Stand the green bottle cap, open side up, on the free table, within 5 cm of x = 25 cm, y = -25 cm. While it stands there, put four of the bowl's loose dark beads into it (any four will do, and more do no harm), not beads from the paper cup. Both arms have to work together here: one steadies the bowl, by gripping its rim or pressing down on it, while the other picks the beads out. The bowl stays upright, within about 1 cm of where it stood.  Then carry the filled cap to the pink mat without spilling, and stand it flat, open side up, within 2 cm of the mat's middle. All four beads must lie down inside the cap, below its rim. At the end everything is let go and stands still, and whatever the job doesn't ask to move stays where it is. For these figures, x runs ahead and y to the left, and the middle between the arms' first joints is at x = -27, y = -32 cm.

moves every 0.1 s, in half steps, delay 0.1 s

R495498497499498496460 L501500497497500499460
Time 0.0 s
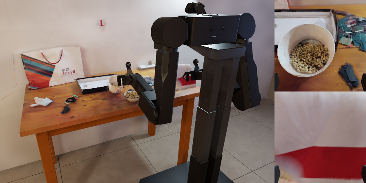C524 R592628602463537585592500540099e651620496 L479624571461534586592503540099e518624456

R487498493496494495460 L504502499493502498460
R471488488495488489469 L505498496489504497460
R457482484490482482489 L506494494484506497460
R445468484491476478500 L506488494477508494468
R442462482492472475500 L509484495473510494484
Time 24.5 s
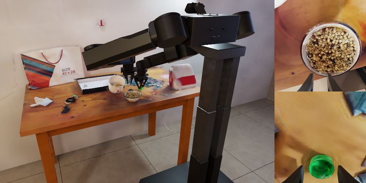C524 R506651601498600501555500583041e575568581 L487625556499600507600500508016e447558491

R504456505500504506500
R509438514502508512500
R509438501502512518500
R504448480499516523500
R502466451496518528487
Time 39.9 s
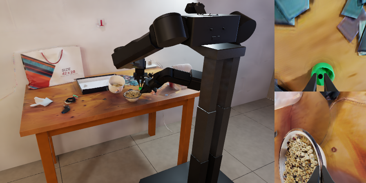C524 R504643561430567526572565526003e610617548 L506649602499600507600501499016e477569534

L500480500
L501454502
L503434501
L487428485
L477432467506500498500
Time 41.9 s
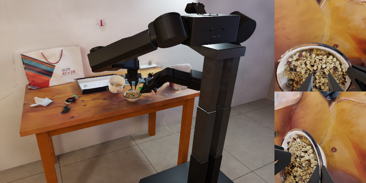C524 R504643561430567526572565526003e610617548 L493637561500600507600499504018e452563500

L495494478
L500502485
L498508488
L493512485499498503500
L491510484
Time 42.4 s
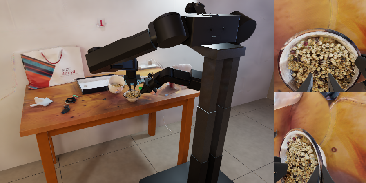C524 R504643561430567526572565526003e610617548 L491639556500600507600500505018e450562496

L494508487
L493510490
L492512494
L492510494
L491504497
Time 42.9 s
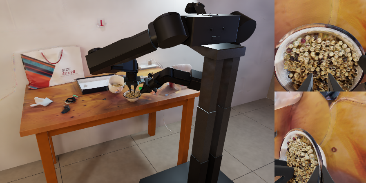C524 R504643561430567526572565526003e610617548 L492641555500600507600500505018e450564496

L492502496
L493500498
L493500498
L493500498
L493500498
L493500498
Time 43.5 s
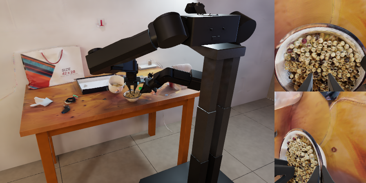C524 R504643561430567527572565526003e610617548 L491641555500600507600500505018e450564496

L495500497
hold
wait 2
L497504499
L496510499
L495514497
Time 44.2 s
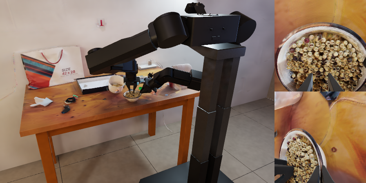C524 R504643561430567527572565526003e610617548 L491642555499600508600500505018e450564495

L495516497
L498512501
L500510500
L503506501501500497487
L504502501501502497487
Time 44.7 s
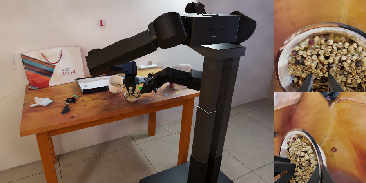C524 R504643561430567527572565526003e610617548 L490644555499600508600501505010e450565495

L503500501500500500495
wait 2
L503498503
L503492503
L503484501
L503466503
L504450507
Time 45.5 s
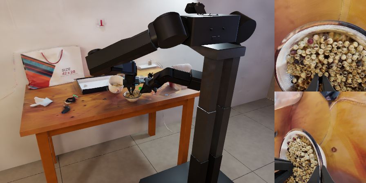C524 R504643561430567527572565526003e610617548 L490644553499600505600501505004e451564496

L507452536504504499500
L513462561506504498500
L521478579
L523486589504502499500
L517490589
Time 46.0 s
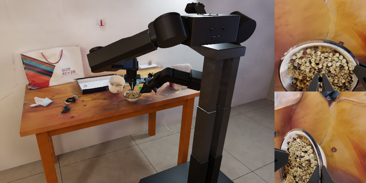C524 R504643561430567527572565526003e610617548 L493639562500600506600500502004e452563501

L517488587
L520488584503500501500
L524488585
L518488566
L518490564
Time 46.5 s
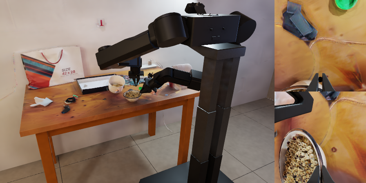C524 R504643561430567527572565526003e610617548 L498639580499600507600501501004e460564516

L523490568
L530486583502500499500
L525484561
L511502549
L506518540502498499500
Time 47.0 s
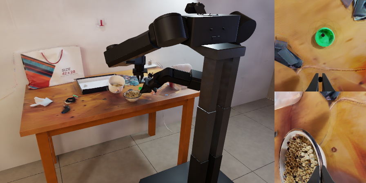C524 R504643561430567527572565526003e610617548 L504639593499600506600501499004e469565528

L511524541
L517512528
L510516513
L503522503
L504524499
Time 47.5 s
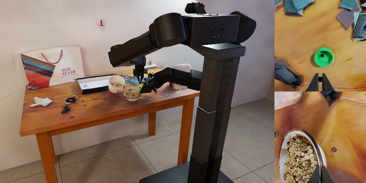C524 R504643561430567527572565526003e610617548 L504644600498600508600502500004e473566532

L509520501
L509516503499502498500
L509512503
L509514501
L509516501
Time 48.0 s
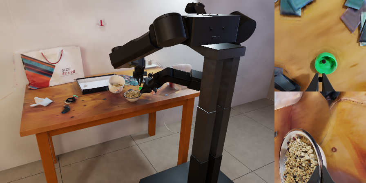C524 R504643561430567527572565526003e610617548 L504647600499600508600501500004e475568532

L508514500
L508508500
L506502500
L509502501
L509502501
L509502501
L506502500
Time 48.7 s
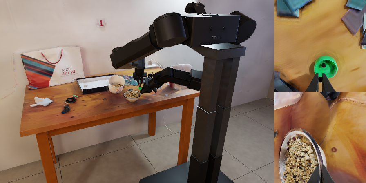C524 R504643561430567527572565526003e610617548 L505649600499600507600501500004e476569532

L504502499
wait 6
L502502499
L504502499
L504504499
L502504499
L502502499
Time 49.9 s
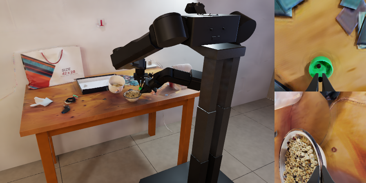C524 R504643561430567527572565526003e610617548 L506649600500600507600500499004e476569533

L500498500500500500511
L500496500502500499511
L500486500502500499507
L500478500
L500452500
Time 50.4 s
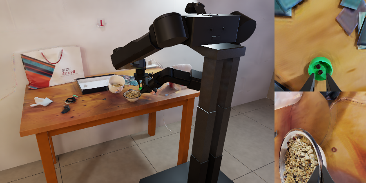C524 R504643561430567527572565526003e610617548 L507649600500600507600500500013e476569532

L494432500
L477426486504492501500
L466432473506484500500
L465458448504482499500
L463474442504480499500
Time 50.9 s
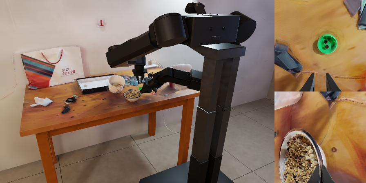C524 R504643561430567527572565526003e610617548 L503640593498600506600501509013e469566528

L467482441504480499500
L470492436501480497500
L469492434501480497500
L466488439503478497500
L480488462503488497500
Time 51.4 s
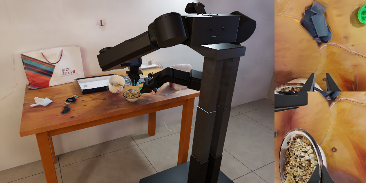C524 R504643561430567527572565526003e610617548 L492638576496600506595502532013e460566514

L483488465503490497500
L484486467504486499500
L478488463504486499500
L478492469502490499500
L489488485
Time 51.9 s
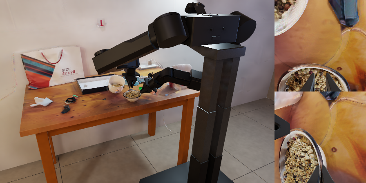C524 R504643561430567527572565526003e610617548 L488638568496600505591501541013e456568506

L493494492504496499500
L493500492504496499500
L491506486502496499500
L488504489502494499500
L492498494
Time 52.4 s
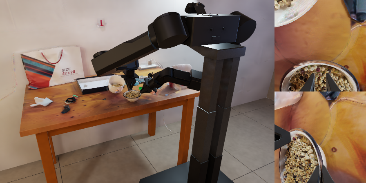C524 R504643561430567527572565526003e610617548 L487640566496600506590501543013e455569503

L492500496
L492504500
L492502500
L490496501
L490494503
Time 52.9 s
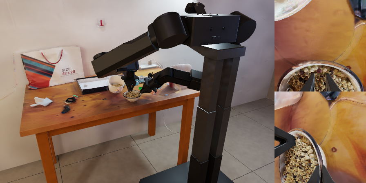C524 R504643561430567527572565526003e610617548 L487642565497600506590501544013e455570502

L490492503
L490492503
L490494503
L492496500
L494496500
L496498501
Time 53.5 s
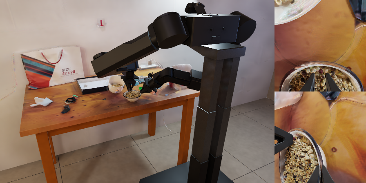C524 R504643561430567527572565526003e610617548 L487641565496600507590500545013e455570501

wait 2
L501504502
L503508501
L503514501
L504518501
L504514501
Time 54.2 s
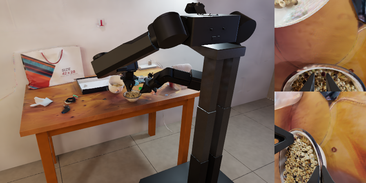C524 R504643561430567527572565526003e610617548 L485643565496600507589501545013e455570501

L508510504
L510504505500502500491
L510504505500502500491
L510504505
L509502503
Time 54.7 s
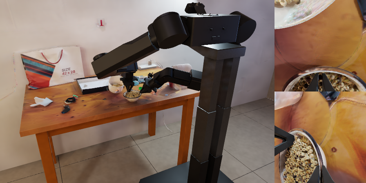C524 R504643561430567527572565526003e610617548 L485644565496600507589501545004e455571501

L509502503
L508502504
L505502503499500498507
hold
hold
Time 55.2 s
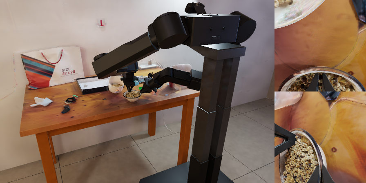C524 R504643561430567527572565526003e610617548 L486644565496600507589500545004e456571502

hold
L500496500
L500488500
L500472500500504500500
L501454502502508499500
L508454525504516501500
L511460543505520503500
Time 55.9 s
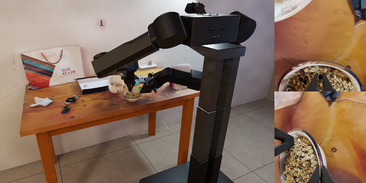C524 R504643561430567527572565526003e610617548 L488641565498600505591500542004e456570503

L520478557503522503500
L528490571501522502500
L523494566501518502500
L518492566503514503500
L522492562501514504500
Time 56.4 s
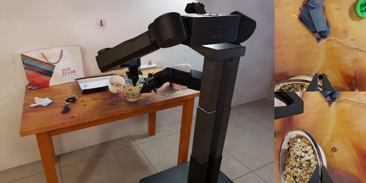C524 R504643561430567527572565526003e610617548 L495638579500600506597498524004e460567514

L530492568501518504500
L517490549503510503500
L514492544501508504500
L520496550501512504500
L530494562503514503500
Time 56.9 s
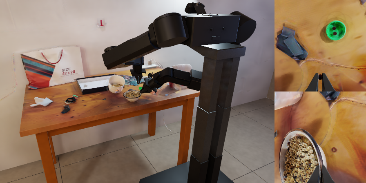C524 R504643561430567527572565526003e610617548 L502639591501600506599499513004e467566524

L531506551503514503500
L506522534501508504500
L494528523499504504500
L493518513
L498516507501504502500
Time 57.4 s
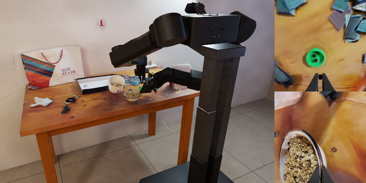C524 R504643561430567527572565526003e610617548 L508642600501600507600499503004e475567533

L498518501
L494522495
L496522495
L499518498499504503500
L502512499
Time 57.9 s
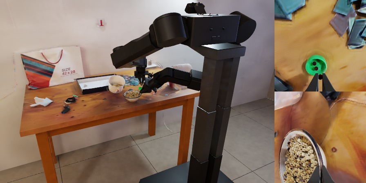C524 R504643561430567527572565526003e610617548 L508646601501600507600499501004e476568533

L499512498
L499516498
L499514496
L499508496
hold
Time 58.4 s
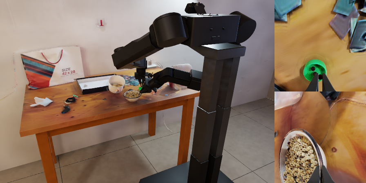C524 R504643561430567527572565526003e610617548 L508649601501600507600499501004e478569534

hold
hold
hold
hold
L499496498502502499514
L499494498502502499512
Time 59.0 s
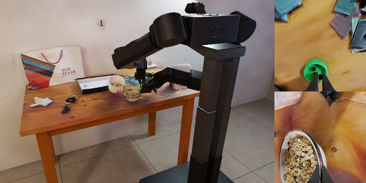C524 R504643561430567527572565526003e610617548 L508649601500600507600500500006e478569534

L499486498500500500508
L496480499
L494456500
L493438498
L481432485
